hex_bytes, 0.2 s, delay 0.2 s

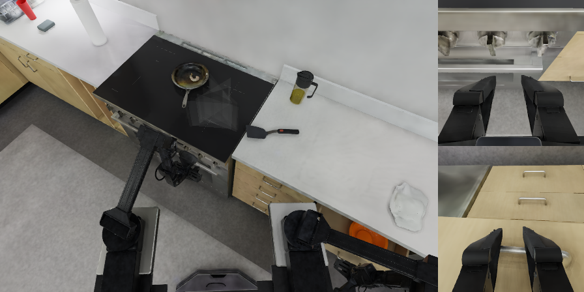R 558 1213 35, 28 95 15, -83 16 54, 24. L -137 1121 490, 37 69 62, 86 0 -51, 31. Camera 1269, -1 88 47, 100 2 0

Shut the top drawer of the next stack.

62C8108887FC7FA7F0B198008008008008008009A1
